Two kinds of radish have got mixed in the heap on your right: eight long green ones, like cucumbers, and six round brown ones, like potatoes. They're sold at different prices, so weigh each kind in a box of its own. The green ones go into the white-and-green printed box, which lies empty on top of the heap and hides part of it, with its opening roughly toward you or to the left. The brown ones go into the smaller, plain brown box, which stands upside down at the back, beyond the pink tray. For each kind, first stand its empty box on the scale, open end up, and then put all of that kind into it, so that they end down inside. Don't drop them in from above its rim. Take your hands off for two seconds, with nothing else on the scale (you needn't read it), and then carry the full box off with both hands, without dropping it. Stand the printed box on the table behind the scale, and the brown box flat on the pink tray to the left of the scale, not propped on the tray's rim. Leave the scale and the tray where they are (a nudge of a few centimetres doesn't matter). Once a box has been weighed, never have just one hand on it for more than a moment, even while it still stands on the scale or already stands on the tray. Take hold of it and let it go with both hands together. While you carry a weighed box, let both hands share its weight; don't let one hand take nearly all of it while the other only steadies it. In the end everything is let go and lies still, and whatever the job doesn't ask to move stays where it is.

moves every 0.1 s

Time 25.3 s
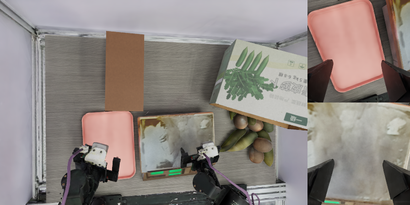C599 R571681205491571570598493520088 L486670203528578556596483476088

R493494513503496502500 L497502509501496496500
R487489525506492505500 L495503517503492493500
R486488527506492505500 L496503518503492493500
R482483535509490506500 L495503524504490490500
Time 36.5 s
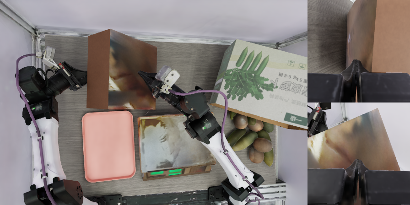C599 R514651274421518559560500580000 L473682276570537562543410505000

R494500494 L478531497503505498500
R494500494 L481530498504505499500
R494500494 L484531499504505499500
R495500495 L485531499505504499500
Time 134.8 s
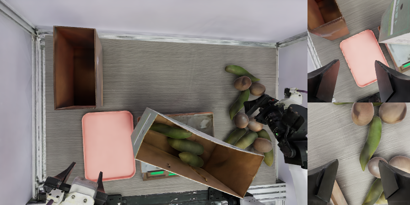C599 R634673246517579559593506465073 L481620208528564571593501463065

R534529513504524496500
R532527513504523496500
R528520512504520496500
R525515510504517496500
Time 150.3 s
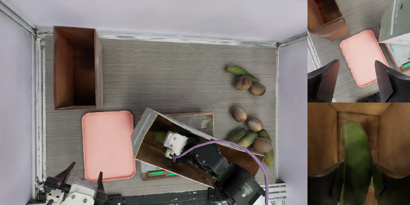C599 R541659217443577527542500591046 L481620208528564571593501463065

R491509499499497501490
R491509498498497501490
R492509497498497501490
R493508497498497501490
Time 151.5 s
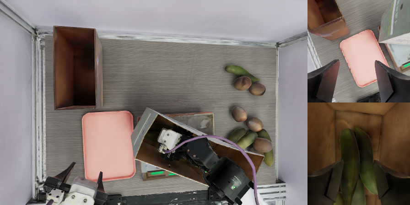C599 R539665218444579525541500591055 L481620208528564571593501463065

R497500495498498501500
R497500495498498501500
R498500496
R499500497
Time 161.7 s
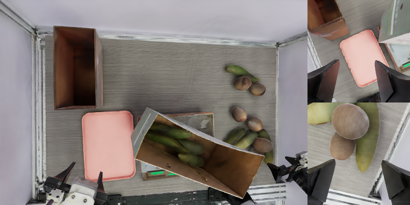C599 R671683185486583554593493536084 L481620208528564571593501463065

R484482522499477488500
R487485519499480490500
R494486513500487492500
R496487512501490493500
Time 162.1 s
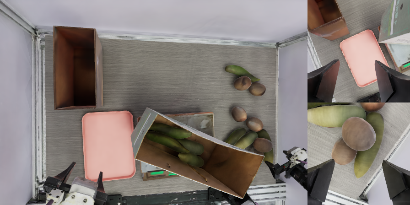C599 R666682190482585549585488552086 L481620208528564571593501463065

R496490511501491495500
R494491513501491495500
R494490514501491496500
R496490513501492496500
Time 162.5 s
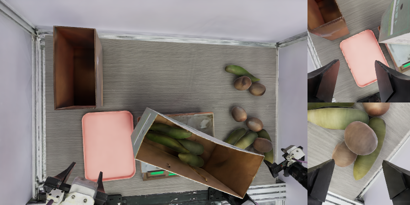C599 R664682192481586547581487557086 L481620208528564571593501463065

R497489514502492496500
R496490513502492496500
R497489511502494496500
R499489509502495496500
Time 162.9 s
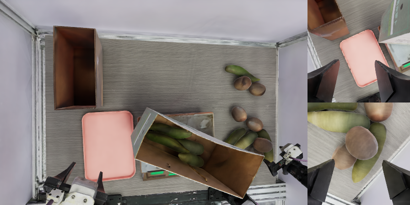C599 R663682193479586546578487561086 L481620208528564571593501463065

R501489508502497496500
R502489507503497496500
R502489508503497497500
R502488508503497497500
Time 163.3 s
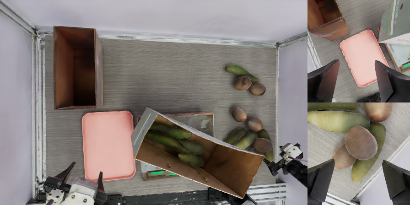C599 R663681194480587546577485562086 L481620208528564571593501463065

R501490507503498497500
R500494504
hold
hold
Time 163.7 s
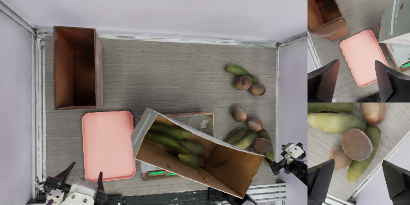C599 R663680196480586547576483563086 L481620208528564571593501463065

hold
R499506502500492500500
R499513504500484500500
R498515504500483500500
R497513504500485502500
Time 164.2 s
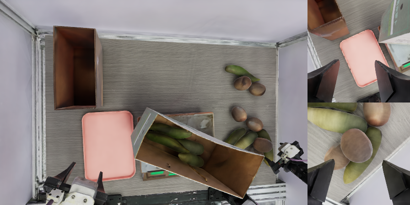C599 R664683196477587543568483571086 L481620208528564571593501463065

R497516504501491502500
R497522505502495503500
R497528506501498503500
R496533505501499504500
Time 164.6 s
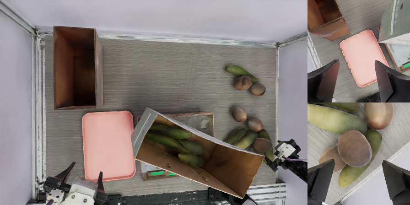C599 R664687197475587543564481575086 L481620208528564571593501463065

R495531505500499504500
R496527505501499503500
R495524505501499503500
R495522503501500503500
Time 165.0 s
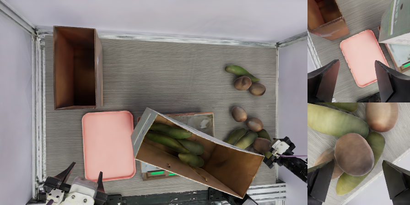C599 R665693199475587543563481575086 L481620208528564571593501463065

R494520502500500504500
R494518501500500504500
R493515500500500504496
R492513499499500504500
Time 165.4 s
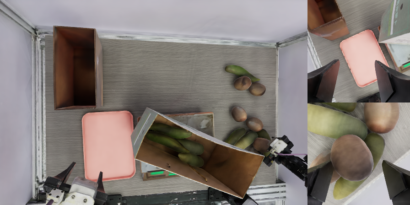C599 R665695200476587543563480575085 L481620208528564571593501463065

R491511498499500505500
R492510498499500504500
R492510498499500504500
R492510498499500504500
R493509498499501504494
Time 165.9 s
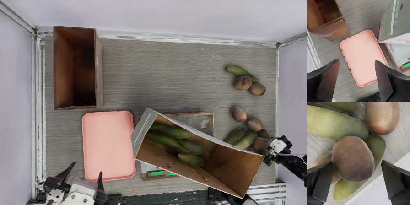C599 R664695200475586544562480575082 L481620208528564571593501463065

R494509497499501504494
R496508496498501503500
R497507497
R498507496498501502500
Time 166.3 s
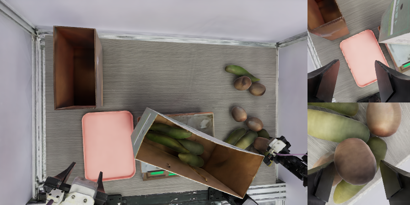C599 R664696200473585545563480575077 L481620208528564571593501463065

R498507496498501502500
R498507496498501502460
R498506495497501501460
R500505497498501500460
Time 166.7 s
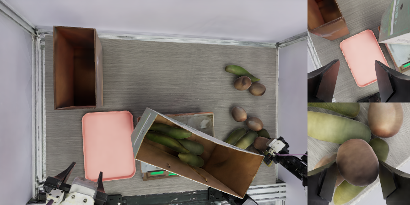C599 R663696200473585545563481575069 L481620208528564571593501463065

R500505497498501501460
R500505496498501501460
R500497496
R500490495
R499474494
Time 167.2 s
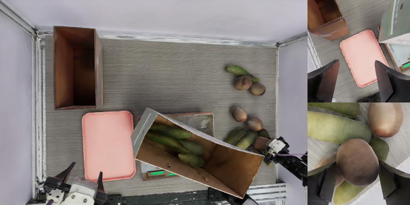C599 R663696200472585544563481575069 L481620208528564571593501463065

R500457493
R501442493
R504433495
R502439494501501497490
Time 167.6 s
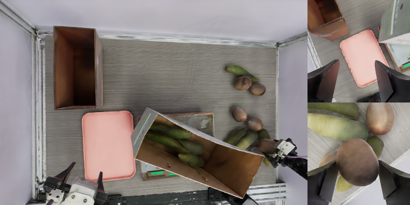C599 R663685200471586542563484576069 L481620208528564571593501463065

R499449491
R498464490
R500475491
R501480494502501497490
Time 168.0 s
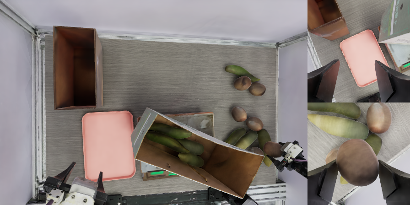C599 R661679198469586540564488576069 L481620208528564571593501463065

R504480496503501496490
R505480498504501495490
R505480498504500495490
R505482499504500495490
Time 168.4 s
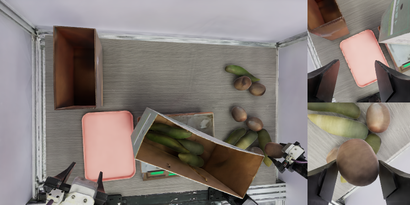C599 R661676198470586542563485576069 L481620208528564571593501463065

R505487499502500497490
R503496499
R502501500
R501504500
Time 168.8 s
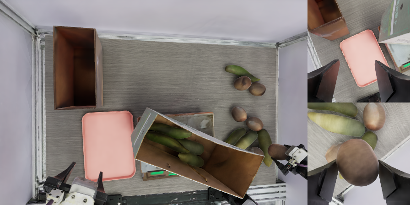C599 R662673197472586543563482576069 L481620208528564571593501463065

R501503501
R501503501
R501503501
R501502501
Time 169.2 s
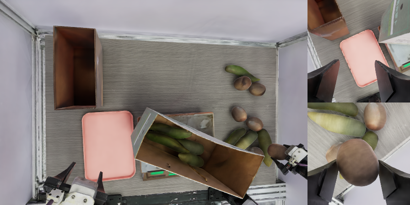C599 R662674197472586542563484576069 L481620208528564571593501463065

hold
hold
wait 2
R504502513499501501490
R508505526498501502490
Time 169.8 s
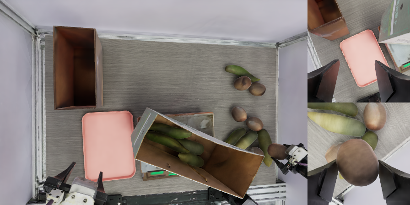C599 R663674198471586542563484576069 L481620208528564571593501463065

R511509538497501504490
R511513545496502505490
R509513546496502505490
R507512546496502504490
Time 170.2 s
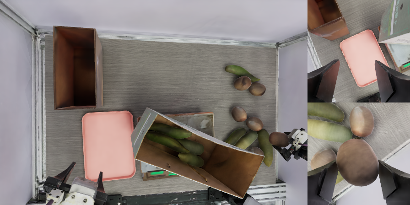C599 R668679211467587538564491577069 L481620208528564571593501463065

R506512545496502504490
R504513543496502504490
R503516542496502504490
R502518541496502504490
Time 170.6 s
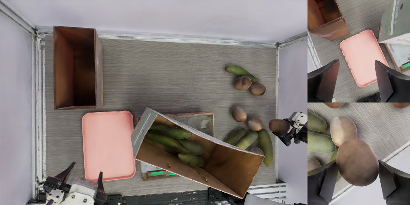C599 R672684225464587534564496577069 L481620208528564571593501463065

R502520541496502504490
R501523539496502503490
R499526536497501503490
R497526531497501503490
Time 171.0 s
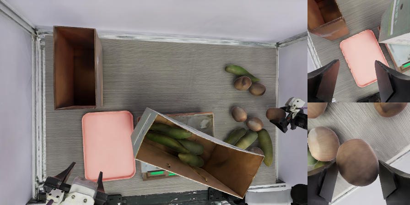C599 R674692236462587532564500577069 L481620208528564571593501463065

R496520525
R496518518
R495516512
R494515509
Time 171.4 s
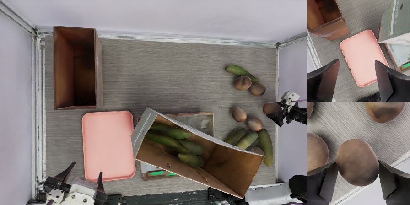C599 R676697241462587531565501576069 L481620208528564571593501463065

R493516507
R491519505
R488520501497500502490
R486520497496500503490
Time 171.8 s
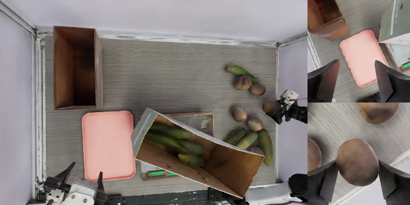C599 R677700243463587533565498576069 L481620208528564571593501463065

R486520495495500503490
R486519494495500503490
R487517494496500503490
R487515495496500503515
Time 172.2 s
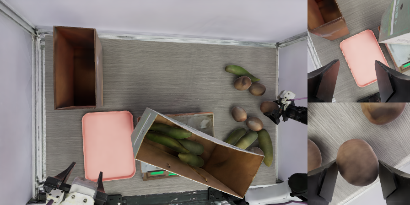C599 R676703243462587532565500576069 L481620208528564571593501463065

R487512495496500503515
R488510497497500502514
R488510496497500503500
R488510496496500503500
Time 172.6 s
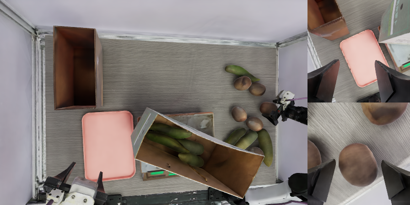C599 R675704243462587532565500576083 L481620208528564571593501463065

R488508496496500503500
R491505497497500502500
R494505496
R498504496
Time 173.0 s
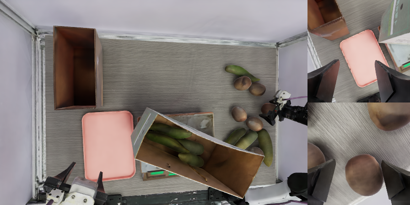C599 R673705242461587530564503577083 L481620208528564571593501463065

R500502498
hold
hold
R499486495498501501500
R497472492497501502500
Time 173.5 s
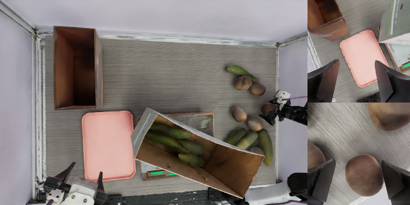C599 R673705242460587529564504577083 L481620208528564571593501463065

R498449491496503501500
R500428490497505500500
R505433480499511497500
R507447465499517494500
